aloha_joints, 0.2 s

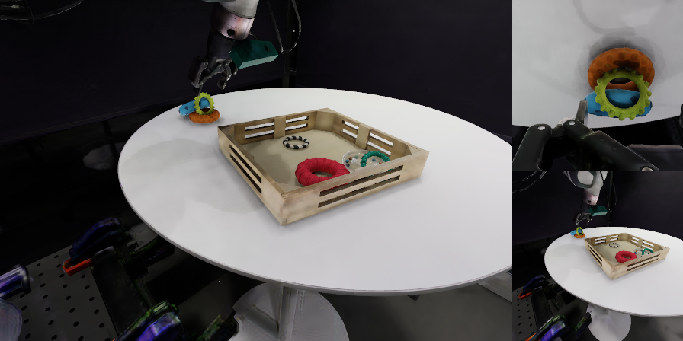R joints 21 20 -2 -114 40 129 -109, 547 284 87, -10 46 -88, -98 -21 1, 88. Camera 177 -329 267, 56 64 -52, 75 -66 -1
[0.365, 0.354, -0.042, -1.990, 0.692, 2.259, -1.899, 1.00]

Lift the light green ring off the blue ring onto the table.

[0.386, 0.383, -0.049, -1.957, 0.649, 2.250, -1.826, 1.00]
